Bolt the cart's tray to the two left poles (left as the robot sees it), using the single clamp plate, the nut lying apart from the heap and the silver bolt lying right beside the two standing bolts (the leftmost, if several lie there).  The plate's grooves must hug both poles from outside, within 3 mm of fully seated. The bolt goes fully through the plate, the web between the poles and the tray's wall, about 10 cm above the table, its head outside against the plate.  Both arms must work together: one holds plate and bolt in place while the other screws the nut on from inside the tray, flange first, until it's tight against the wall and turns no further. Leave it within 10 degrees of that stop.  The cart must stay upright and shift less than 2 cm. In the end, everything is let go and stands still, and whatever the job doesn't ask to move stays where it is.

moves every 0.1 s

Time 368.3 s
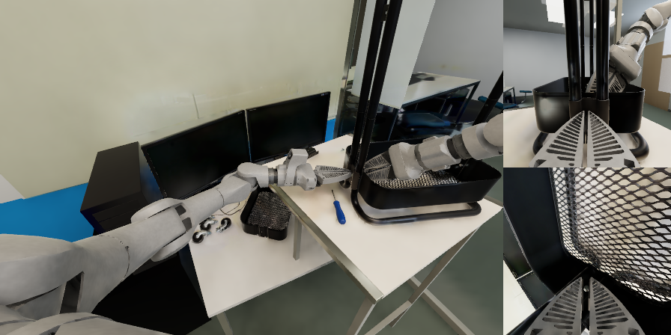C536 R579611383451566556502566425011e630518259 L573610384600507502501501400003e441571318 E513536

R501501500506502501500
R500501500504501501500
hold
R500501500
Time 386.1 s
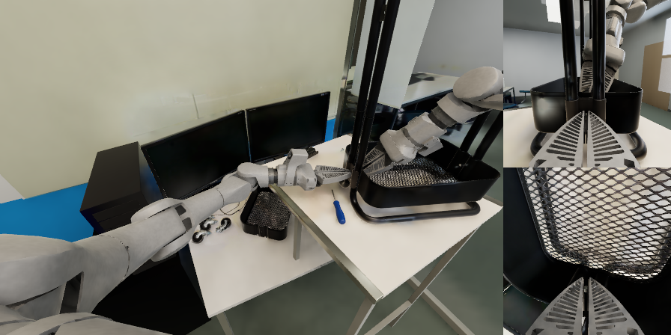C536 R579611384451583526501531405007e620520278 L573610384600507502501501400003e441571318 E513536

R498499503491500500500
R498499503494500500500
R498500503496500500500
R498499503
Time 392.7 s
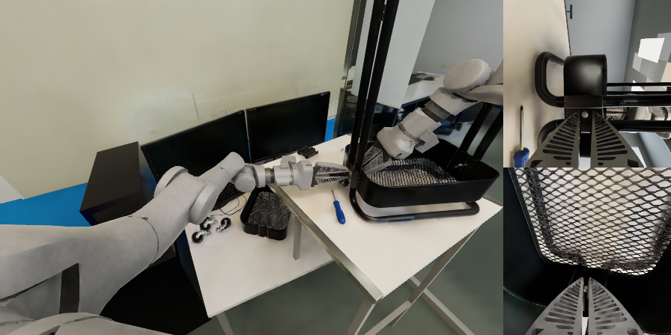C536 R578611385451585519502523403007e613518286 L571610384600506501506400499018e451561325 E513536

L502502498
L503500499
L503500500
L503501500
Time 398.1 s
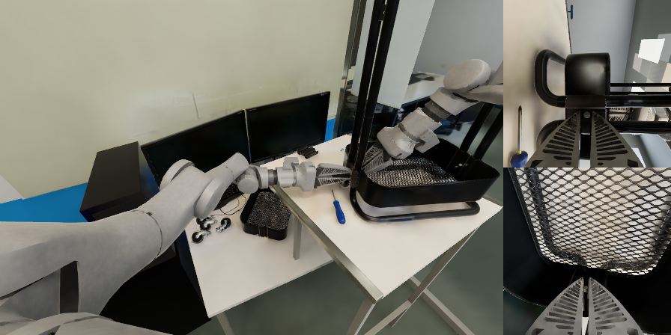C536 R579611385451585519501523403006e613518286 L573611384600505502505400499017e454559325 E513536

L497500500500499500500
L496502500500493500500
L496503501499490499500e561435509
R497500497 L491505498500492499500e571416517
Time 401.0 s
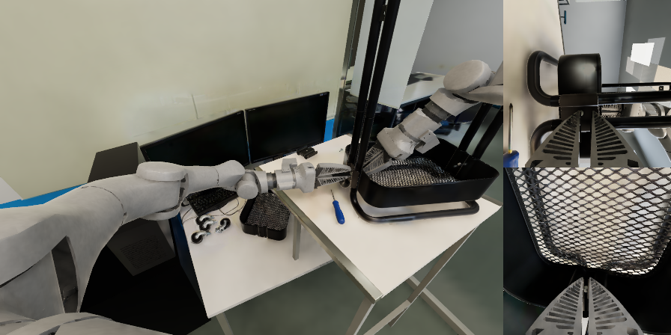C536 R579611385451585519501523403007e613518286 L572608383600500506500400497017e449553328 E513536

L496503502
L496503502
L496503501
L495503501
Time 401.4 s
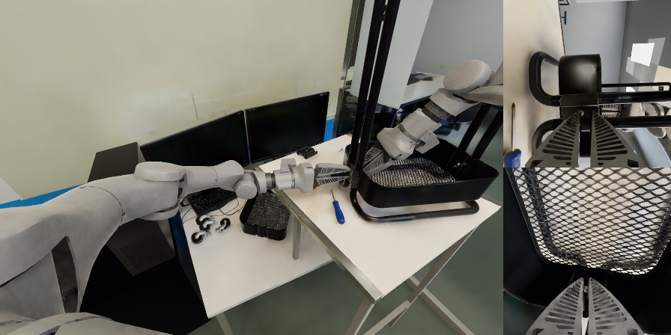C536 R579611385451585519502523403007e613518286 L571608383600500506500400497017e448553328 E513536

L495503501
L495503501
L496503501
L496503501
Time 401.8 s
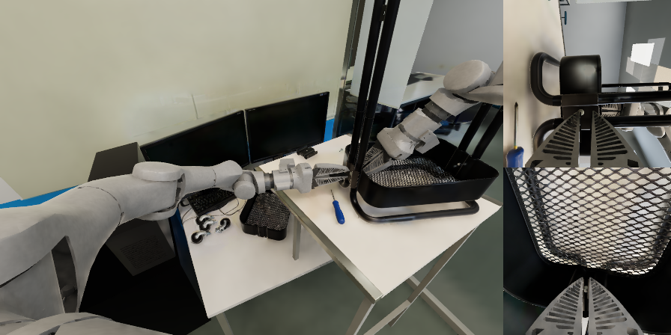C536 R579611384451585519502523403007e613518286 L570608383600500506500400497017e447553328 E513536

L497502501
L496502501
L496502502
L495503502
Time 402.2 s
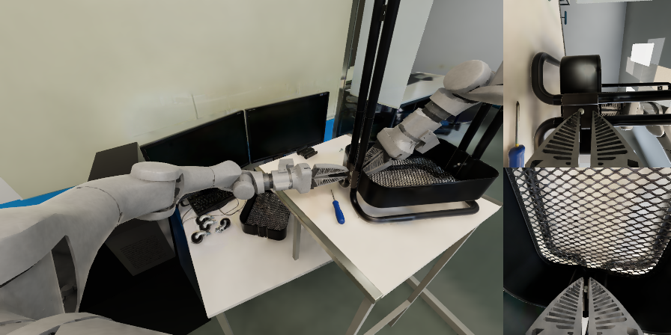C536 R579611384451585519502523403007e613518286 L569608383600500506500400497017e446553328 E513536

L495503502
L495502501
L495502501
L495502502
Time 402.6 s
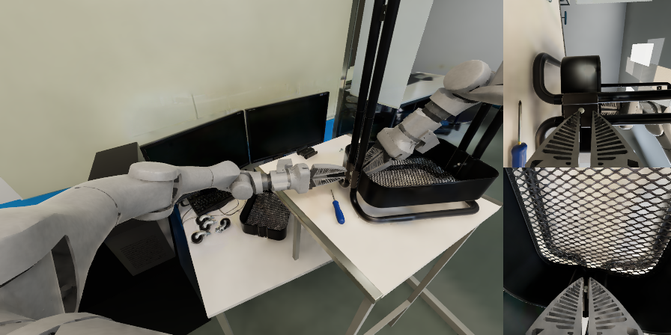C536 R579611384451585519502523403007e613518286 L568608383600500506500400497017e446553328 E513536

L497502502
L497502501
L496502501
L495502502
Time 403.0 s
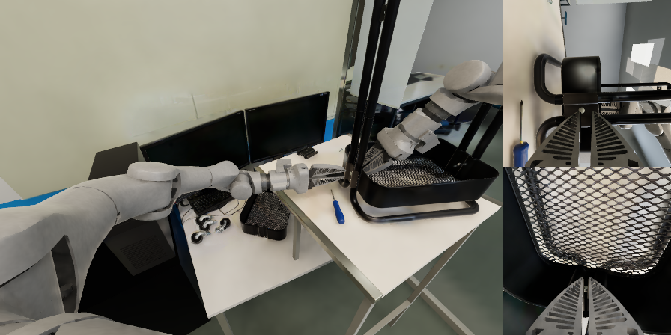C536 R579611384451585519502523403007e613518286 L567608383600500506500400497017e445552328 E513536

L495502501
L496502501
L496502501
L496502501
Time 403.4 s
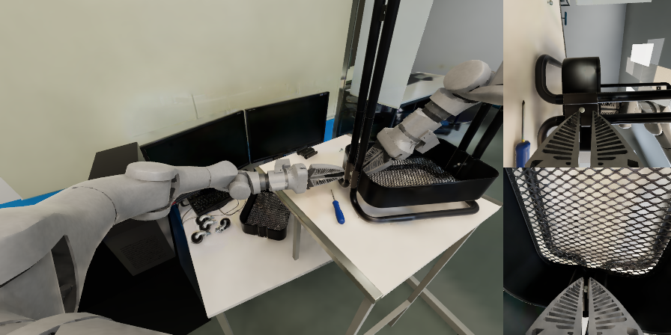C536 R579611384451585519502523403007e613518286 L566608383600500506500400497018e444552328 E513536

L497502501
L498502501
L499502501
L499502501
L499502501
L499502501
hold
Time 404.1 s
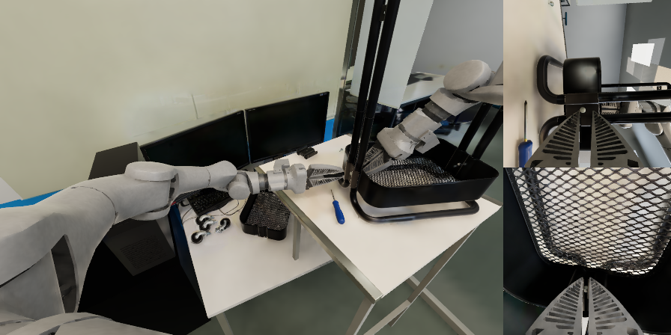C536 R579611384451585519502523403007e613518286 L565609383600501507501400497018e443552327 E513536

hold
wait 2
R500501500 L500500500500497500500
L499501500499494500500
L496502502498489500500
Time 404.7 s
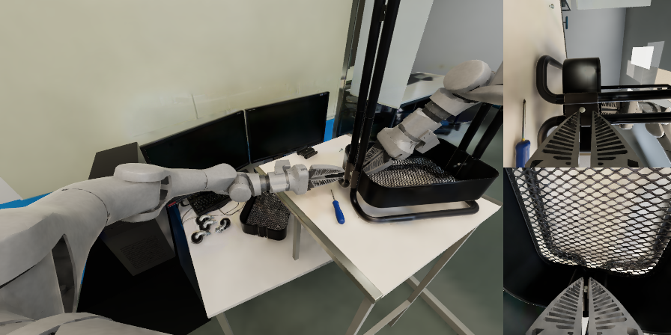C536 R579611384451585519502523403007e613518286 L566609383599501512501400497018e437553326 E513536

L495504502498485500500
L494504501498484500500
L494505501498484500500
L495504502498484500500
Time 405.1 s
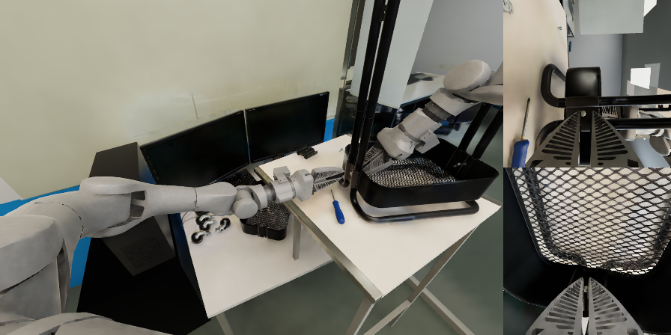C536 R579611384451585519502523403007e613518286 L565609383595501533501400499018e424555321 E513536

L497505501498484501500
L499504501498486501500
L500503501498488500500e497518490
L500504502499490500500e500518491
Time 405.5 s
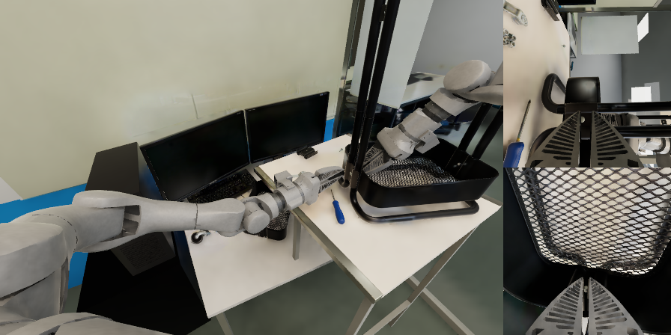C536 R578611385451585519502523403007e613518286 L565609385587502550502400500018e421561318 E513536

L501508497498490501500
L502505498499489501500
L502501499499490500500
L502503499499492500500
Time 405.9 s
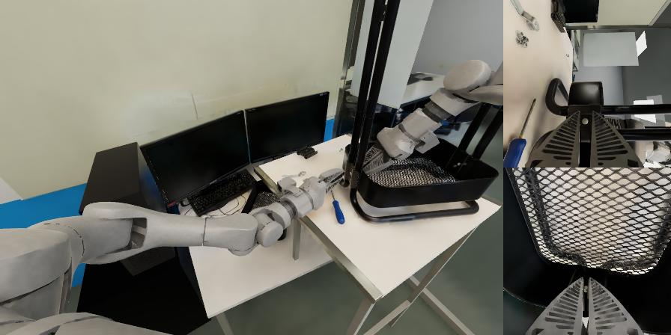C536 R578611385451585519502523403007e613518286 L565610385579503561503400502018e424566316 E513536

L502502499499493500500
L501502499499495500500
hold
hold
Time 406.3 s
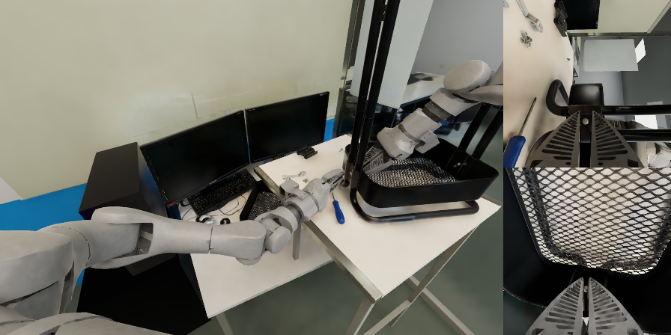C536 R578611385451585519502523403007e613518286 L566610384576503565502400502018e427569316 E513536

hold
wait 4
L501501501
L502501501
L502501502
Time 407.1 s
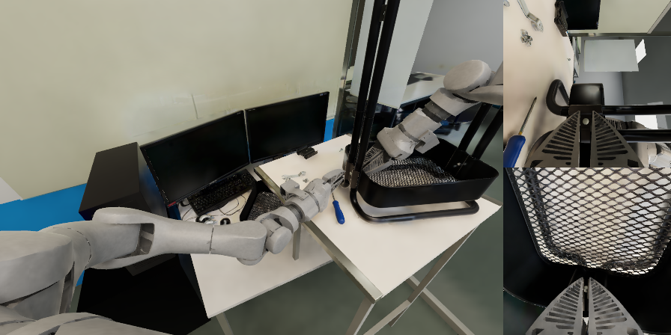C536 R578611385451585519502523403007e613518286 L566611384576503565502400502018e427569316 E513536

L501501502
L501501502
L502501502
L503501502
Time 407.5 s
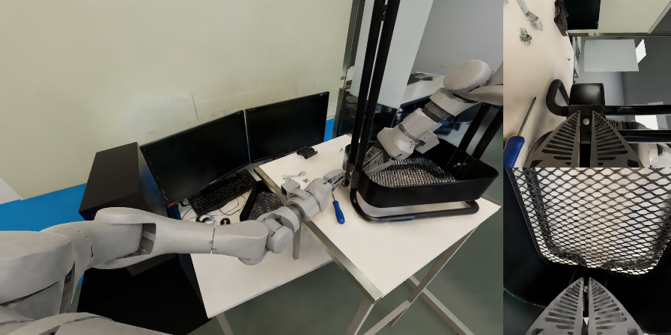C536 R578611385451585519502523403007e613518286 L567611385576503565502400502018e428570316 E513536

L502501502
L502501502
L501501502
L502500502
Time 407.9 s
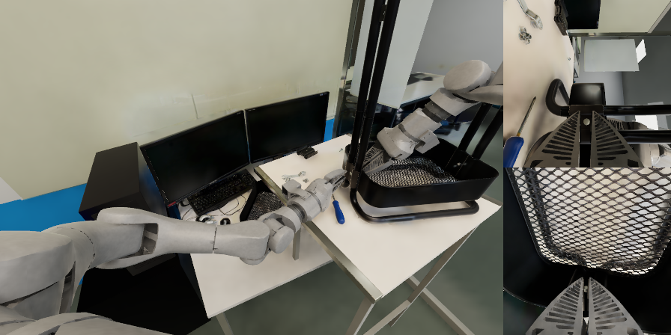C536 R578611385451585519502523403007e613518286 L568611385576503565503400502018e429570316 E513536

L502500502
L503500502
L503501502
L503500502
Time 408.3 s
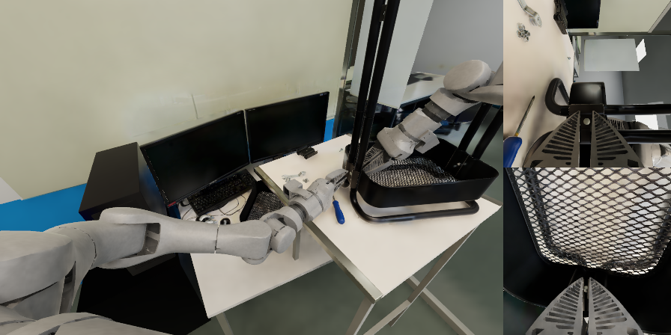C536 R578611385451585519502523403007e613518286 L569611385576503565503400502018e430570316 E513536

L502500502
L502500502
L502500502
L502500502
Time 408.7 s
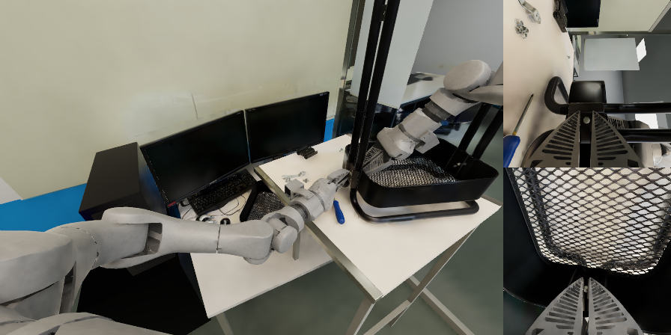C536 R578611385451585519502523403007e613518286 L570611385576503565502400502018e431570316 E513536

L502500503
L502500503
L502500503
L500500503
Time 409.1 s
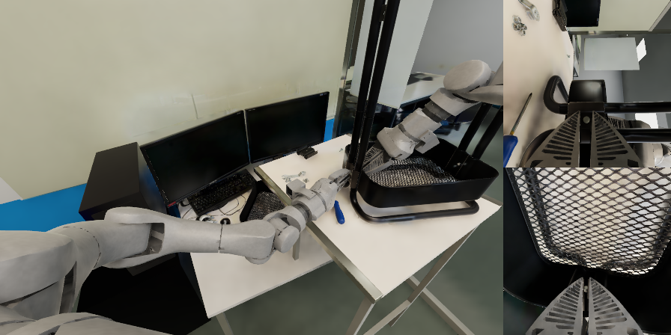C536 R578611385451585519502523403007e613518286 L571611385576503565502400502018e431571317 E513536

L499500503
L499501502
L499501502
L499501502
hold
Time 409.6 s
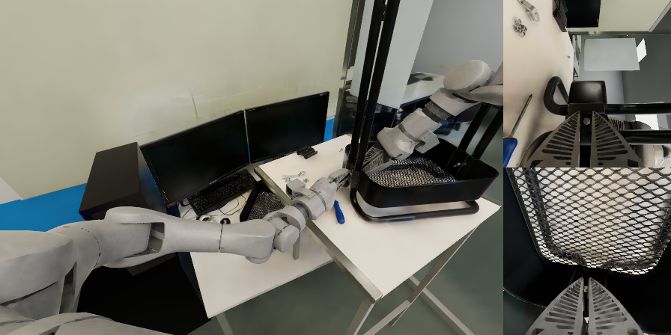C536 R578611385451585519502523403007e613518286 L571611386576504565503400502018e432570317 E513536

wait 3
L501499500
L502499500
L502499499
L502500500
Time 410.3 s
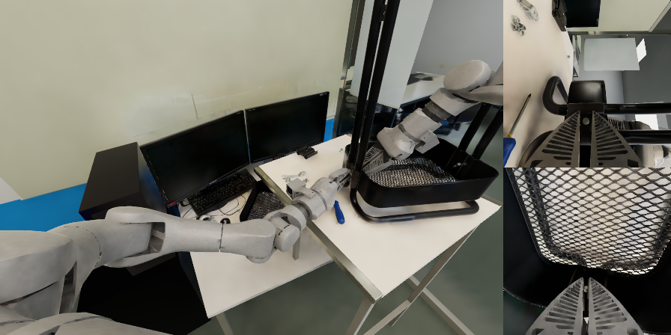C536 R578611385451585519502523403007e613518286 L571611386576503565502400502018e432570317 E513536

hold
L502501500
hold
hold
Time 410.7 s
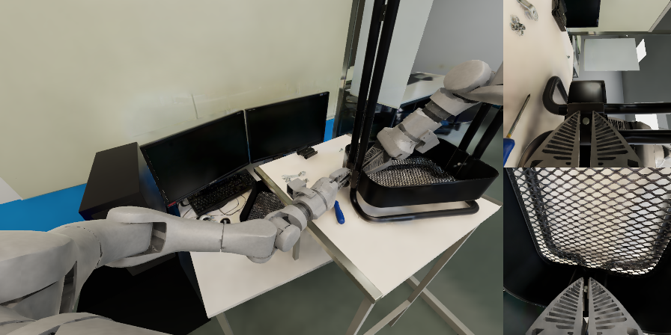C536 R579611385451585519501523403007e613518286 L572611386575503566503400502018e432571317 E513536

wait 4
L501500499500501500491
L501500499500501500491
L501501499
hold
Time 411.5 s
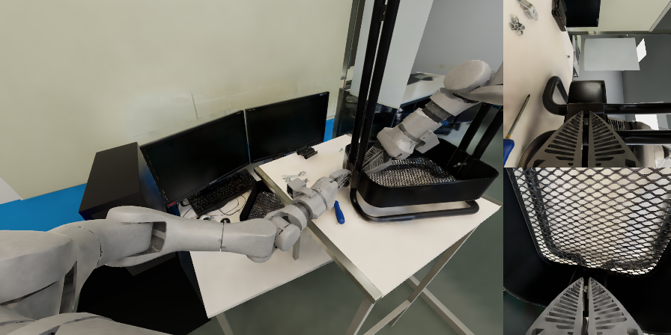C536 R579611385451585519501523403007e613518286 L572611386576503565503400502007e432570317 E513536

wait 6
R499501500 L501500499
L502500500
R498500500
hold
R498501500 L502500500
R498501500 L502500500
R498500500 L502500499
R497500500 L502500499
R498501500 L502500499
R498501499
R497500500
R497500500
R498501499
R498500499
R497500500
R497500500
R498500499
R498500499
R498501500 L501500499
R499501500
R500500500 L500500499
R500500499
R500500499500500500514
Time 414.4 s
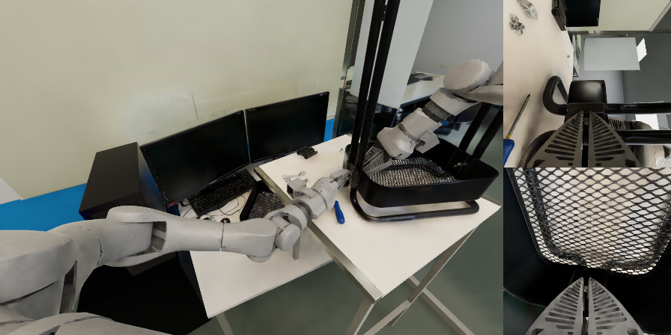C536 R579611385451585519501523403007e613518286 L572611386576504565503400502007e432570317 E513536

R500499500500500500505 L500500500
R501499499501500500500
R502499499503500500500
R502499499
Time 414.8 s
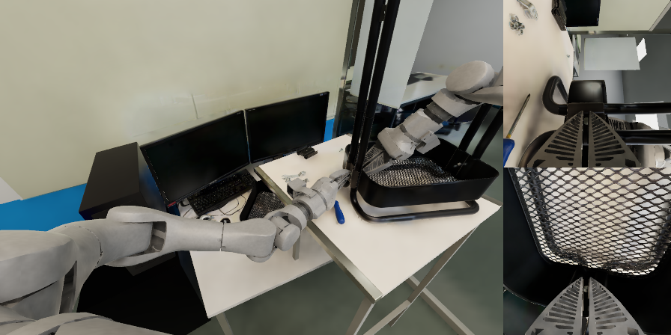C536 R579611385451585521501525403008e615516284 L572611386576504565503400502007e432570317 E513536

R502500499507500500500
R502500499512500500500
R501498499514500501500
R501497499515500501500
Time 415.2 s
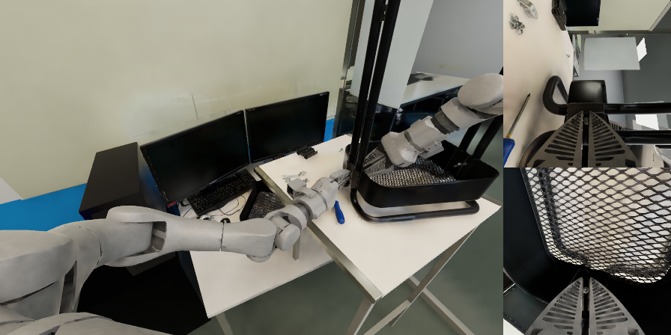C536 R579612385451580535501541409009e620512276 L572611386576504565503400502007e432570317 E513536

R501498499515500500500e522504468
R501498499515500500500e522512467
R502499499514502502500
R502500499513501501500
